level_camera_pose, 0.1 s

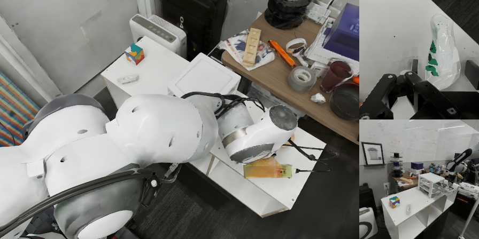R 232 837 261, -1 100 0, -100 -1 0, 68. Camera 848, -1 89 46, 100 1 0
R558709315499600500400499500068

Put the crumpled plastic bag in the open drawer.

R558709315499600499400499500026
